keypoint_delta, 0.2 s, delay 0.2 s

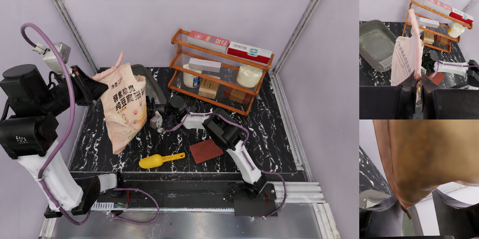R -219 733 499, -96 -18 -20, 12 -95 29, 43. L -235 439 376, 39 29 87, 90 -33 -29, 5. Camera 948, -2 86 51, 100 2 0

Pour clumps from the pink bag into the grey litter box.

R497495500503489502500512493 L500493505495485506504480504
